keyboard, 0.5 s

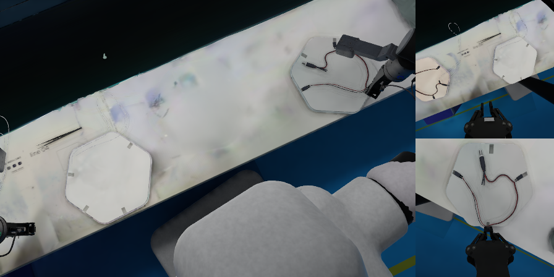R 427 1050 360, 0 100 0, 54 0 84, 8. L -400 940 0, 0 100 -1, 100 0 7, 17. Camera 1093, 0 98 21, 100 0 0

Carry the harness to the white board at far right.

R> a3 f6 w4 x8
